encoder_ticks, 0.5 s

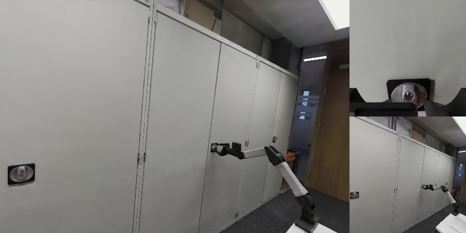R joints -2 134 105 27 -1 92, 690 30 245, 100 0 -3, -3 3 -100, 62. Camera -200 1147 619, 82 -56 -8, -56 -82 10
2031,3571,3244,2359,2031,3094,62

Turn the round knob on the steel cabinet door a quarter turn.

2031,3572,3245,2354,2031,3094,22
